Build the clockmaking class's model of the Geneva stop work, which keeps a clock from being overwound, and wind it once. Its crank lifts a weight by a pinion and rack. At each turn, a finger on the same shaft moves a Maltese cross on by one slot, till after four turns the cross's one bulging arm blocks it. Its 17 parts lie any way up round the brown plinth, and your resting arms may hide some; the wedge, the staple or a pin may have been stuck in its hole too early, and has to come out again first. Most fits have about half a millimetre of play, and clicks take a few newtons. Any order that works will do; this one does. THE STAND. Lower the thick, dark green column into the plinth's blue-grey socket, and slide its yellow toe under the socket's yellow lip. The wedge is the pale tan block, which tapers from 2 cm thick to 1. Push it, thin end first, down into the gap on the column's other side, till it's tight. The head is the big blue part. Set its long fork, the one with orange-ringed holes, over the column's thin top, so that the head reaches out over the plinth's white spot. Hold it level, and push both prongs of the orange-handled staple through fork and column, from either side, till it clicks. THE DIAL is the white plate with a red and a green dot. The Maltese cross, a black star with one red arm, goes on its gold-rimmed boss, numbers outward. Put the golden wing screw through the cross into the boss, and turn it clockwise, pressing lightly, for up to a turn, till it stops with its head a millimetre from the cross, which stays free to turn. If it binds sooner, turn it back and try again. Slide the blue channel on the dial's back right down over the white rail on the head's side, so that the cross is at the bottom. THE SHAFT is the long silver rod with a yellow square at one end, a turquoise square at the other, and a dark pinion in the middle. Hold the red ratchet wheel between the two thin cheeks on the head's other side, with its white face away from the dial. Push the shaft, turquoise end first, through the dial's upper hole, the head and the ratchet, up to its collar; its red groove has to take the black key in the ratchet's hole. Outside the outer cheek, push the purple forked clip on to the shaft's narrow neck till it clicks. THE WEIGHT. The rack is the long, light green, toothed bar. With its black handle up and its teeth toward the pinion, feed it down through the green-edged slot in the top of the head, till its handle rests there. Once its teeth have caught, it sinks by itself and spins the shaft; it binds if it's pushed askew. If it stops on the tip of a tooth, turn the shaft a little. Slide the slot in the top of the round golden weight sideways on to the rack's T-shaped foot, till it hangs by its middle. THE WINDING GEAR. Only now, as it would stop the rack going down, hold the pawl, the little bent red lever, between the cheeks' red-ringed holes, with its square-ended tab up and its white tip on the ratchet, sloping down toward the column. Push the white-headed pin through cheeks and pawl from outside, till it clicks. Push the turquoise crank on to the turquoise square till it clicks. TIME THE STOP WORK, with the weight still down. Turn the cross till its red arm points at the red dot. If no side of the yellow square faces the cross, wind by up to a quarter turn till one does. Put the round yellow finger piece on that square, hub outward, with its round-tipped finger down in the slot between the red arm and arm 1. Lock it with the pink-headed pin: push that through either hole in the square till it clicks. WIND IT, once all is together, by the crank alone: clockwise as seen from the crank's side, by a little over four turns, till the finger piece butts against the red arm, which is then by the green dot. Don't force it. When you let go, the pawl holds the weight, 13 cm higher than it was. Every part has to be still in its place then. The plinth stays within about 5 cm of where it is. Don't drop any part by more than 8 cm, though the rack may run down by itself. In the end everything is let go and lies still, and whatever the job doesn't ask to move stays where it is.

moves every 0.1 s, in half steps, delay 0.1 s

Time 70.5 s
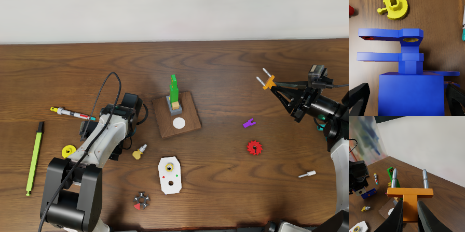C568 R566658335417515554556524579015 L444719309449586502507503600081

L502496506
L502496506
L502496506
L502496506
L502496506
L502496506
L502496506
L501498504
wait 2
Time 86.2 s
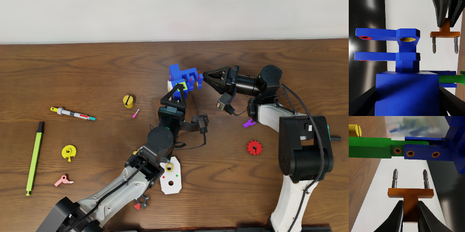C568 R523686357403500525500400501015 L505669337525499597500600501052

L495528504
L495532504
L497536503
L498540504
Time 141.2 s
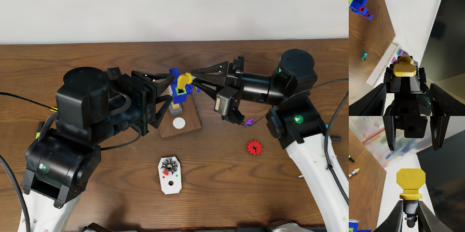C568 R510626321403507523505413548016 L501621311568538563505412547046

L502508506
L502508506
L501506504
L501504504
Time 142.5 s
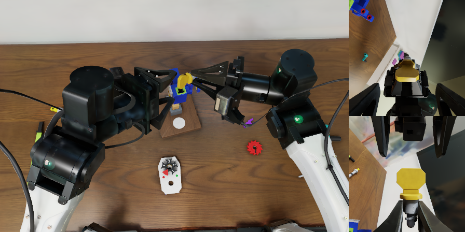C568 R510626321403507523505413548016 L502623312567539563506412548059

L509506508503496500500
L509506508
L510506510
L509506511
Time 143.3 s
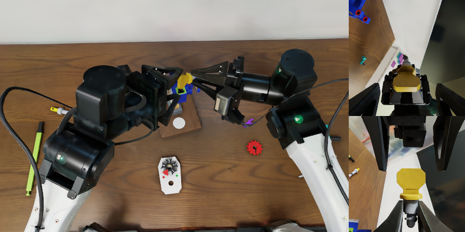C568 R510626321403507523505413548016 L505624315566538565505411546059

L512510511
L513508510
L513508510
L513508513
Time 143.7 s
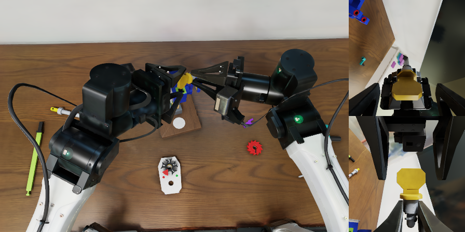C568 R510626321403507523505413548016 L507625317566538565505412546059

L509506508
L507506505
L504502502
hold
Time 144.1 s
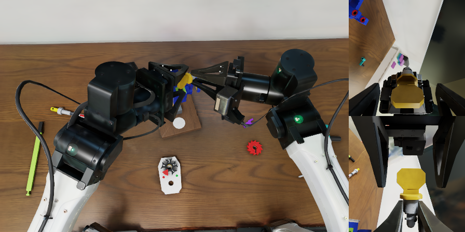C568 R510626321403507523505413548016 L508626318565538565505412546059

hold
hold
hold
hold
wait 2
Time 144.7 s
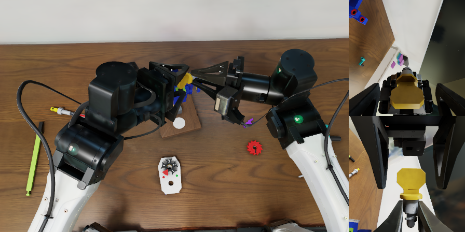C568 R510626321403507523505413548016 L508626318566538565505412547059

hold
hold
L500500500500498500460
L500500500500498500460
L500500500500500500462
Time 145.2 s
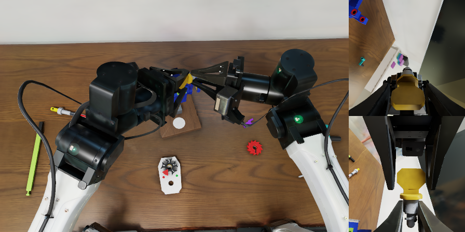C568 R510626321403507523505413548016 L508626318565538565505412547033

L500500500500500500472
L499500498500500500472
L499500498500500500472
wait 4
R500500500500500500526
R500500500500500500526
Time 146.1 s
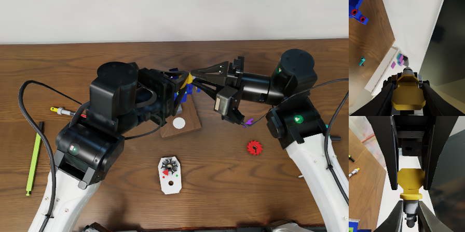C568 R510626321403507523505413548018 L508626318565538565505412547029

R500500500500500500519
L499494498
L499494498
L499494498
L499494498
L499494498
L499494498
L499494498
L499494498
L500494500
L500494500
L500494500
L500494500
L500496500
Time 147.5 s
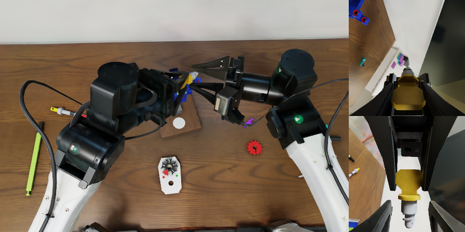C568 R510626321403507523505413548040 L508626318565539565505412547029

hold
hold
hold
R503500500500500500529
R503500500500500500529
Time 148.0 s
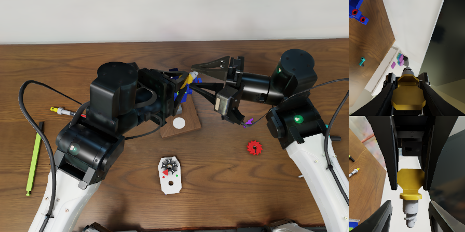C568 R510626321403507523505413548048 L508626318565538565505412547029

R507500499500500500514
R512500498
R520500496
R525500493
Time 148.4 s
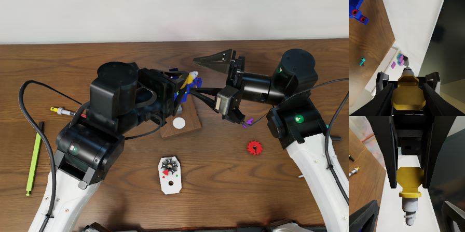C568 R511626322403507524506413548069 L508626318565538565505412547029

R533498486
R539496478
R551502474 L501514502494498502490
R557510472499494498500 L504530502491498505490
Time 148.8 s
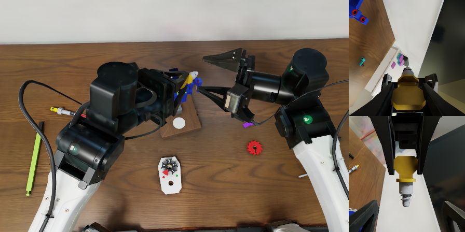C568 R516626322404507526507413549069 L508626318565538565505412547029

R546560478479492496500 L508572501475498513490
R533604483462492495500 L513616500461496522490
R516640485449492495500 L516652497450494528490
R509650485448494496500 L512666493447492533490
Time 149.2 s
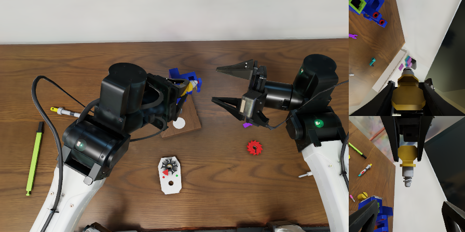C568 R524637320404514524505422563069 L509635317562551560511419557029

R499656480447492495500 L504678479444492538490
R494660474442492493500 L497680474445492543490
R494656464447494492500 L488678463447492546490
R493654457450494492500 L482674456448492547490
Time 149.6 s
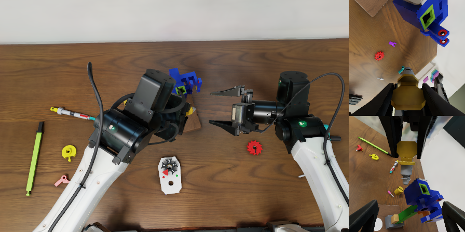C568 R524663318405525517501448585069 L510660313548577543524442578029

R493652447450494492500 L473670445451494551490
R492654439448494491500 L465666438452494552490
R494650430450494489500 L457664435455496552490
R496648426454494488500 L451662431458498553490
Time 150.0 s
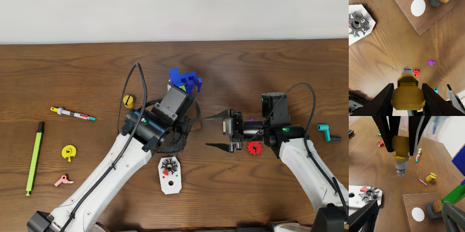C568 R524688310406534507498475597069 L507684304526594521534471589029

R496640426461494490500 L451654437466498546490
R499632429468494493500 L452646441470498540490
R498600444479496496500 L462614456480498529490
R500570459487496497500 L470586470488498520490
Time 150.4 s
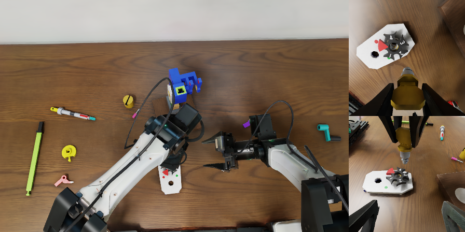C568 R524713299409540497496499600069 L501709295504600502538496592029

R497534474494496499500 L481552480492498512490
R496516480 L482534481493498511490
R495506484 L485526484494498508490
R496506485 L485526484494498508490
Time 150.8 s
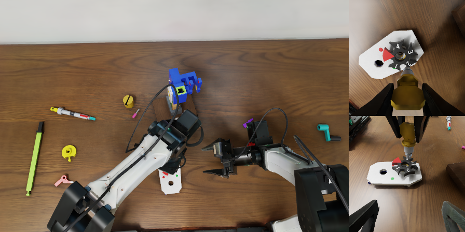C568 R525717297409542496496501600069 L501712294502600502538497592029

R496504485 L486526483494498508490
R496504485 L486526483494498508490
R495504488 L490520488495498507490
R496502493 L495512494
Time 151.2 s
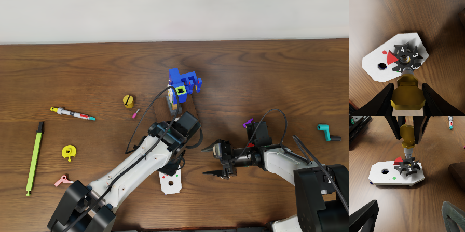C568 R524717296409542495495501600069 L499714293500600500538500593029

R498498494 L497506497
R497496497
R499496498
R499496498
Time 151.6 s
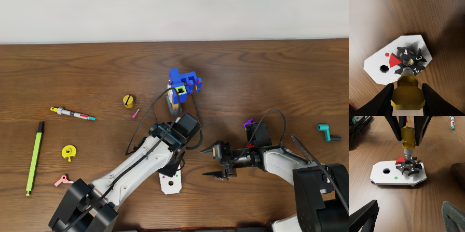C568 R524718295409541494494501600069 L499715292499600499537501593029

hold
hold
hold
L497502500
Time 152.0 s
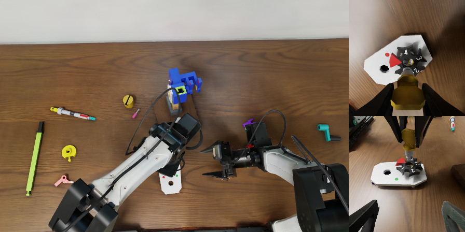C568 R524717295409540494494501600069 L499715292499600499537501593029

L494504502502498499490
L494506502
L491504502503496497490
L491502505502496496490
L490500503502496496490
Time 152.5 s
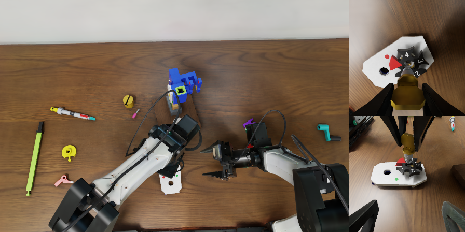C568 R524717295409540494494501600069 L498717292499600500537501593029

L494498505502496496490
L494500505502496496490
L497500505502496496490
L495502504
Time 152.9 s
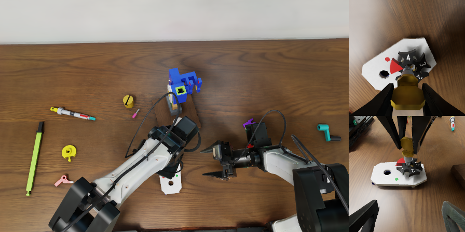C568 R524717295409540494494501600069 L498719292499600500537501593029

L495498504
L495496504
L497494505
L497494505
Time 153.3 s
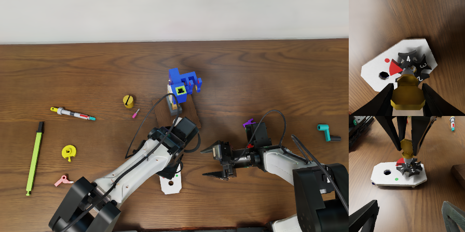C568 R524717295409540494494501600069 L498720291499600500537500593029

L497494505
L497494505
L498494504
L498494504
L500494503
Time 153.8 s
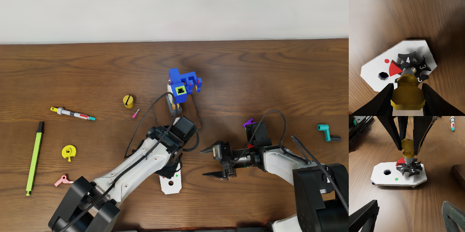C568 R524717295409540494494501600069 L497720292500600499536501593029

L500494503
L501494502
L501494502
L501496502
hold
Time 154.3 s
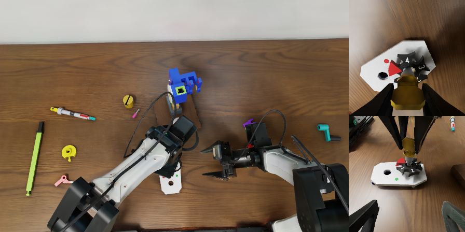C568 R524717295409540494494501600069 L497719292500600500535500594029

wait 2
L507498499503504500490
L512498498504504502490
L510498500
L509500498
L507500499
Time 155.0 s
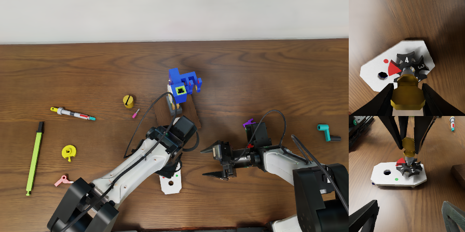C568 R524717295409540494494501600069 L497719292500600501536499593029

L507498499
L507498499
L507500499
L507500499
L506498501
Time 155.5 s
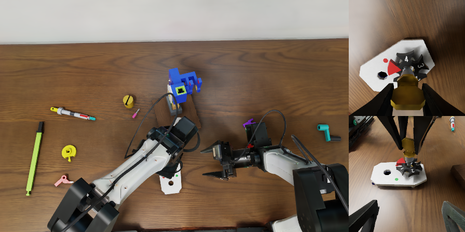C568 R524717295409540494494501600069 L498719292499600501536499593029

hold
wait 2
L500502503
L498504504
L500506503
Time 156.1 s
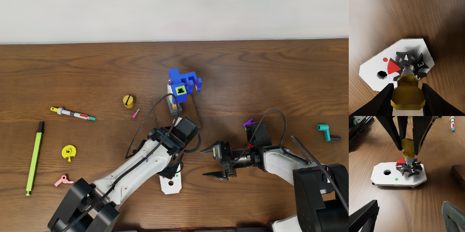C568 R524717295409540494494501600069 L498719292499600502536499593029

L498508501
L497512500
L496514498
L495516497
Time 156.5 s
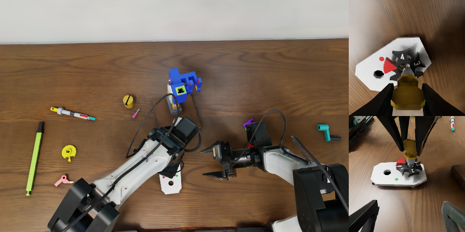C568 R524717295409540494494501600069 L499719293501600503536497593029

L493520495
L492518494
L491520492495500504490
L490520490494500505490
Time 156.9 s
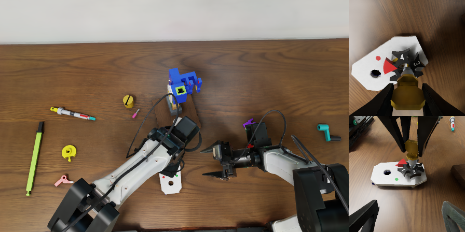C568 R524717295409540494494501600069 L500719294502600504536495593029

L490520490494500505490
L488520489494500505490
L488520489494500505490
L490518490494500505490
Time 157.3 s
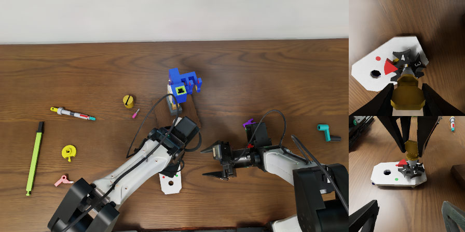C568 R524717295409540494494501600069 L499720293501600504536496593029

L493512495
L495508497
L496504498
hold
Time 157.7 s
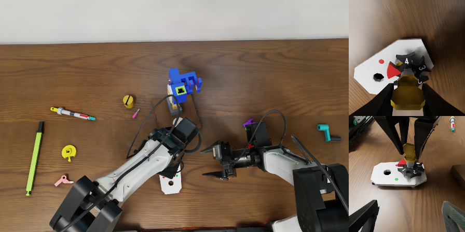C568 R524717295409540494494501600069 L499721293500600502536498593029

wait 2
L499502498
L498506501
L500508500
L502508499
L503508497
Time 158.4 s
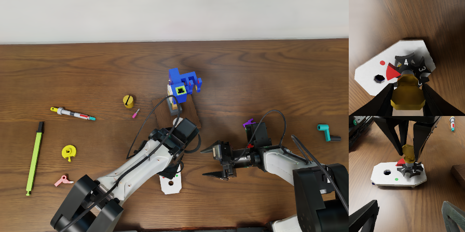C568 R524717295409540494494501600069 L498722292499600502536499593029

L503508500
L503506503
L503506503
L503508500
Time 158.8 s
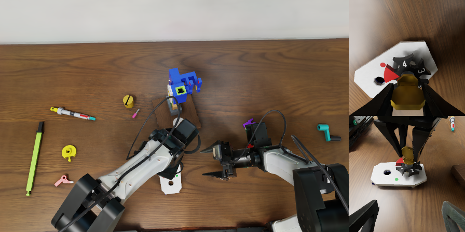C568 R524717295409540494494501600069 L498723292499600501536499593029

L503512500
L501512502
L501510502
L503510500
L503510500
L501510502
L501510502
L503510500
L503510500
L501510502
L501510502
L503510500
L503510500
L501510502
L501512502502518499490
L501512502502538499490
L501512502500558500490
L500512503500572500490
L501512502500584500490
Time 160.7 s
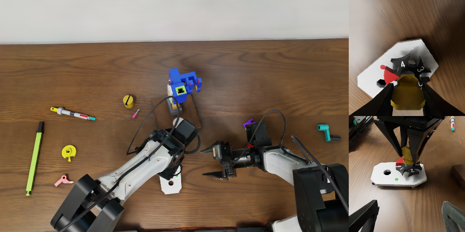C568 R524717295409540494494501600069 L498723292499600502552499586029

L500510500500594500490
L500510500500604500490
L502510499498610501490
L500510500498618501490
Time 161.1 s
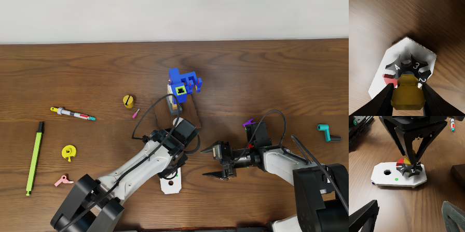C568 R524717295409540494494501600069 L498723292500600503584499555029

L500510500497624500490
L500510500497630500490
L500510500497636500490
L500510500497640500490
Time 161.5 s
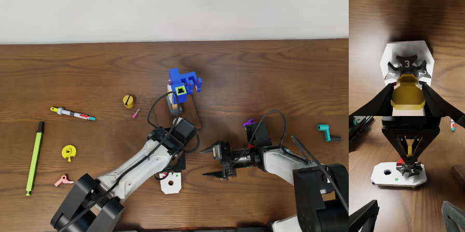C568 R524717295409540494494501600069 L497724293501600502600499498029

L502508499497642500490
L503508500496644501490
L501508502497644503490
L501508502497644503490
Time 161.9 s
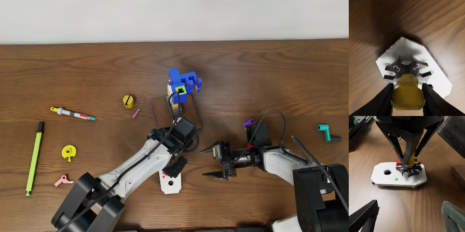C568 R524717295409540494494501600069 L497724293502600501576500435029

L503508500497642503490
L503506500497640503490
L504506499497636503490
L504506502498632501490
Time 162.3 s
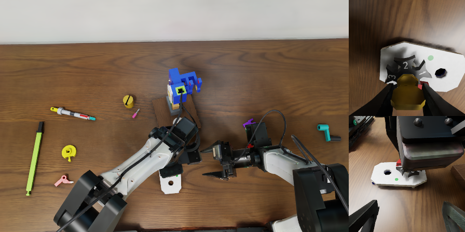C568 R524717295409540494494501600069 L497724294501600500518500402029

L504506502497626503490
L504506502497620503490
L504504502498614501490
L503504500498606501490
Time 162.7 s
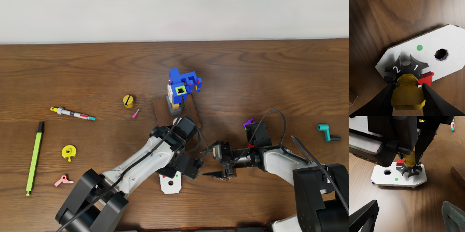C568 R524717295409540494494501600069 L498724294501600499454499411029

L503504500500598503490
L504504502500588503490
L503504500500580503490
L503504500500556503490
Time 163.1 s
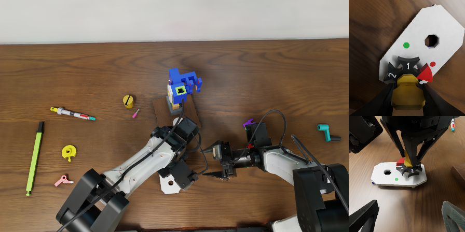C568 R524717295409540494494501600069 L498724294500600499423499436029

L503502503498536501490
L501502502498520501490
L503502500498512501490
L504502502498506501490
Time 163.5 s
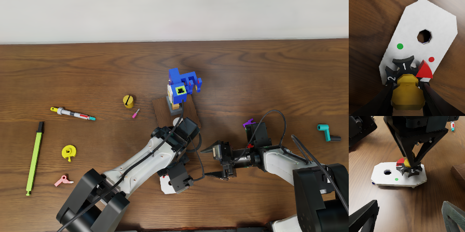C568 R524717295409540494494501600069 L498725294500600499413499451029

L503502503
L501502502
L503502500
hold
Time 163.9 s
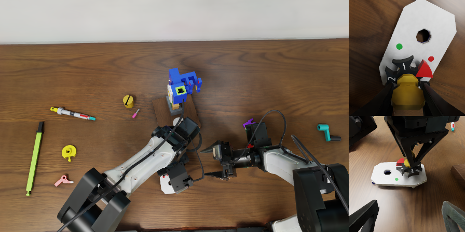C568 R524717295409540494494501600069 L499725294499600498412498452029

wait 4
L501502502500500500526
L501502502500500500526
L503502500500500500521
L507492502
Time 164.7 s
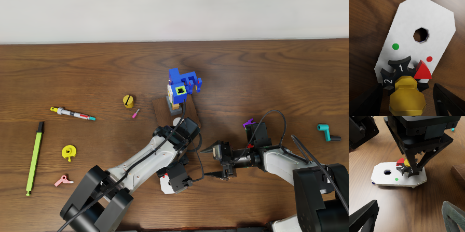C568 R524717295409540494494501600069 L498726294496600497412496453054

L507490502
L507490502
L507490502
L507490502
L507490502
L507490502
L507492502
L504494502
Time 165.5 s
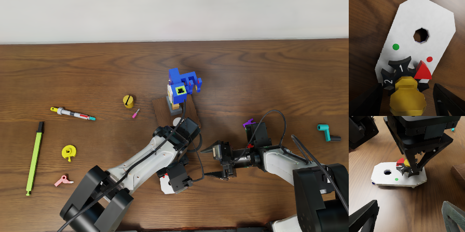C568 R524717295409540494494501600069 L498726294497600498412496453054

L503496500
hold
hold
hold
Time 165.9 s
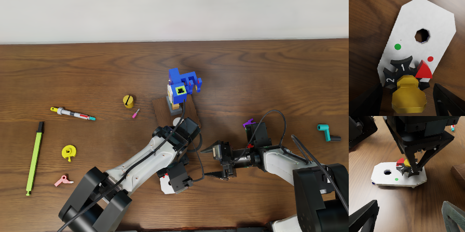C568 R524717295409540494494501600069 L498725294498600498412497453054

hold
L501498502502478499494
L501498502503456500494
L498498501503418500500
L497498500503386500500
L497498500503362500500
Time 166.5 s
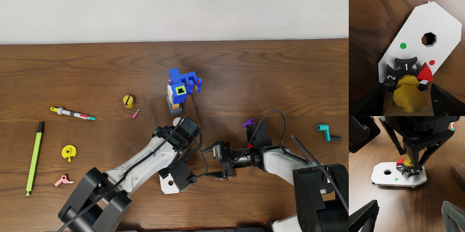C568 R524717295409540494494501600069 L498725294498600499430498428049

L497498500503348500500
L496500501503338500500
L494500502503334500500
L494500502502332499500
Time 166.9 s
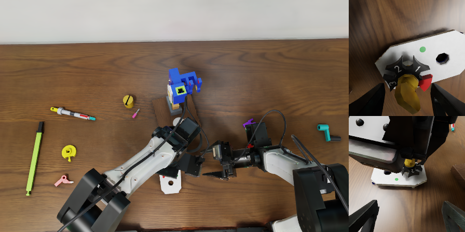C568 R524717295409540494494501600069 L498724294499600499488499401049

L493500501502330499500
L493500501502330499500
L493500501500330500500
L492502499500330500500
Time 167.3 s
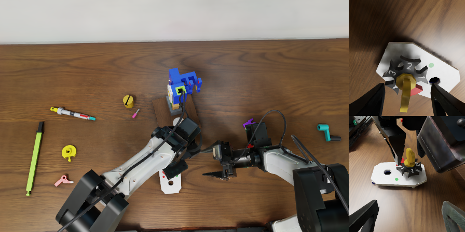C568 R524717295409540494494501600069 L498723293499600500563501423049

L490502500500330500500
L490502500500336500500
L487504500500344500500
L487506500498368501500
